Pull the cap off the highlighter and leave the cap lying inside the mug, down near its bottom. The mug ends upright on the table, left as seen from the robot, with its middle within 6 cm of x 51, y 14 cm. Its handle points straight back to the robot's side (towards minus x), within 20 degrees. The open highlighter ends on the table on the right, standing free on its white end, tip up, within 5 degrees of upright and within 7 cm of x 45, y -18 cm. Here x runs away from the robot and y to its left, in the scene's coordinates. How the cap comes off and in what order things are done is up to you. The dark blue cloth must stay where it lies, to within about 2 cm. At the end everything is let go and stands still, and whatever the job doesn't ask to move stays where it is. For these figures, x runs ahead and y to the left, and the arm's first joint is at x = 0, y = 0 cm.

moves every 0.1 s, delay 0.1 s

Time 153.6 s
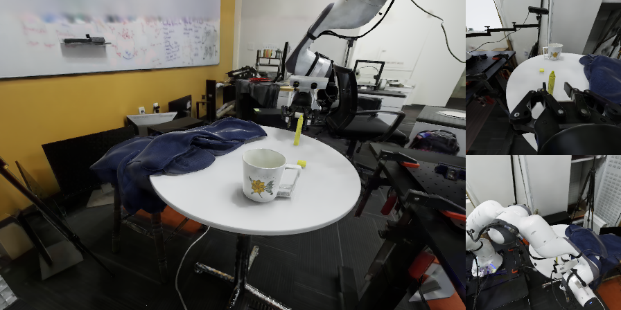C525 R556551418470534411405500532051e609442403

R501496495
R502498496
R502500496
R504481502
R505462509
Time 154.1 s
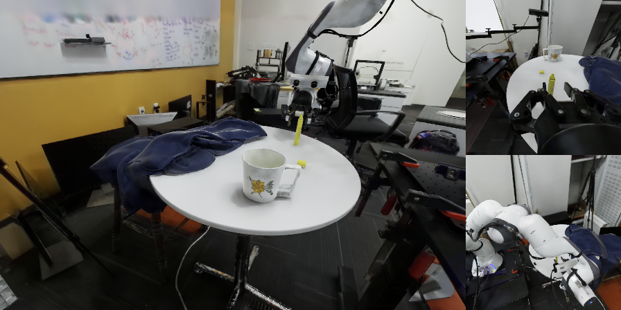C525 R556550417470533410405500531051e610440402

R505450511
R507445511
R506459501509495502500
R505476491515491505500
R503492479521487507500
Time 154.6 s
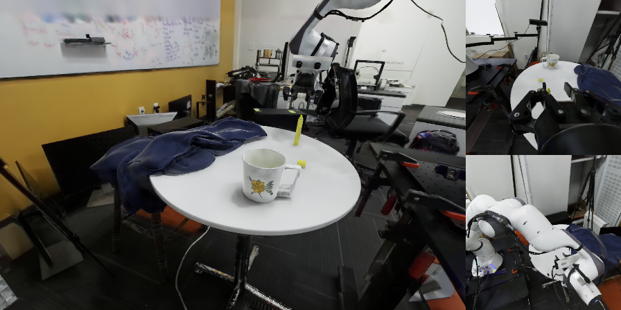C525 R555532420470535411405496530051e612431398

R501503472524485509500
R500508467526483510500
R501508467526483511500
R502507468527483511500
R503505470527484512500
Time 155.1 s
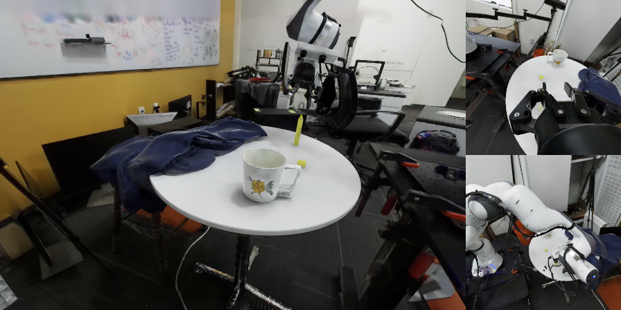C525 R553533409479555419403479511051e613417386

R504503471527484512500
R504502471526484512500
R503503472526483512500
R502504474526483512500
R502507476526481511500
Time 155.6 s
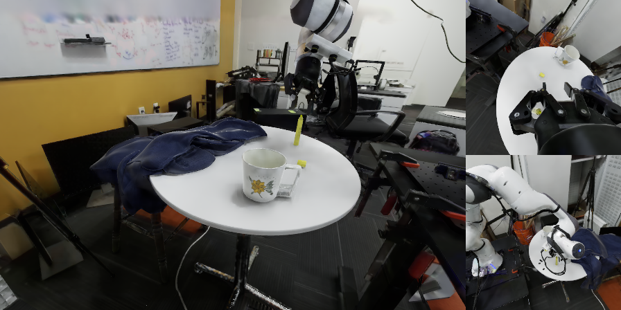C525 R551535398482573434407465487051e617405372

R502509479526480509500
R502514483524478507500
R501517486523477505500
R500521490523475503500
R498524492522475502500
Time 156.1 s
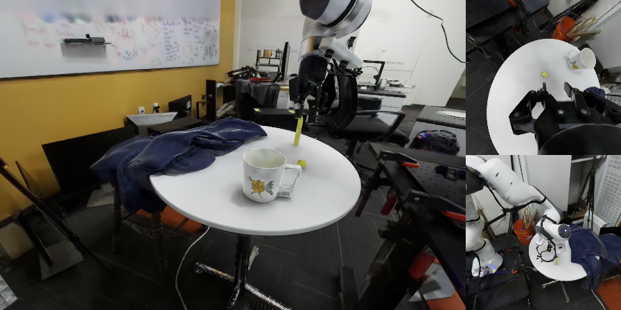C525 R552540388490587452416466457051e620399362

R496524493522474502500
R495524493521474503500
R494524493521474503500
R494525493521474502500
R494518498516480502500
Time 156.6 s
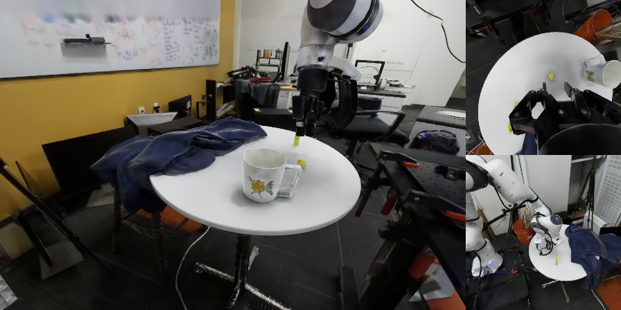C525 R552549383499596473433480429051e617399357

R492518499514482502500
R491517501513484502500
R490517502513484501500
R490514502510488501500
R490513502509489501500
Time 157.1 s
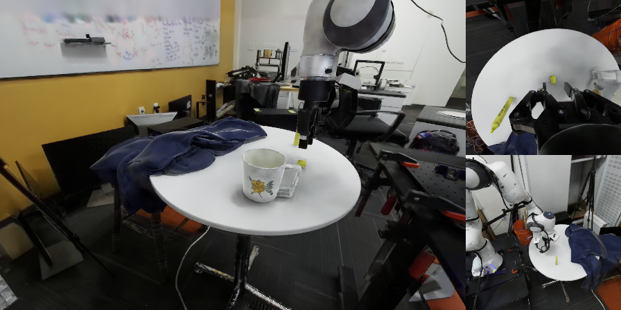C525 R552555379502599487447490416051e615399354

R490511504509490501500
R490511505509490501500
R490511504509491501500
R490512503509491501500
R490512503509491501500
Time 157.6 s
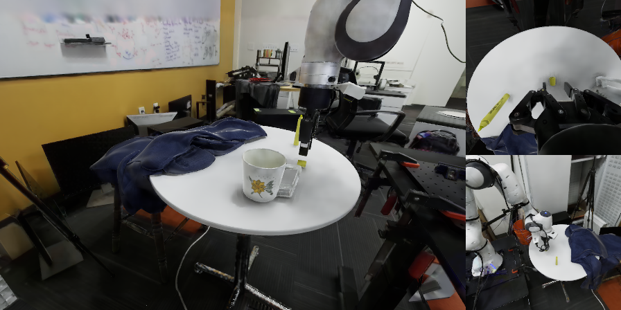C525 R552558377502600495455496411051e612400352

R490509505507493501500
R490507506505494500500
R490504508504496501500
R490503510503497501500
R490502509503497501500
